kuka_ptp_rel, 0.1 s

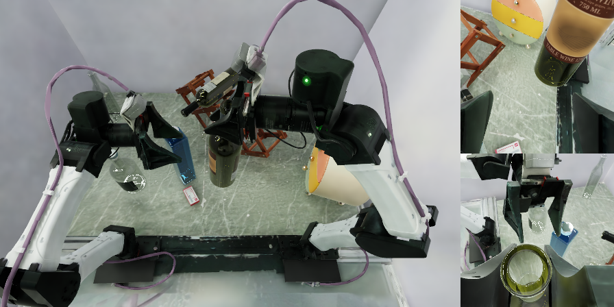R joints 52 80 116 -47 -25 -5, 159 14 504, 22 96 -17, 97 -22 0, 26. L joints -8 59 64 -24 76 5, 198 111 361, 9 -99 -7, -97 -11 23, 85. Camera -126 -3 854, 52 -4 -85, -1 -100 4

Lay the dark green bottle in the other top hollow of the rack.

R: PTP_REL {A1 0.04, A2 -0.08, A3 -0.09, A4 0.09, A5 0.02, A6 0.00}
R: GRIP(0.0)
L: PTP_REL {A1 -2.12, A2 -1.42, A3 -2.08, A4 2.01, A5 -0.88, A6 0.47}
L: GRIP(84.8)
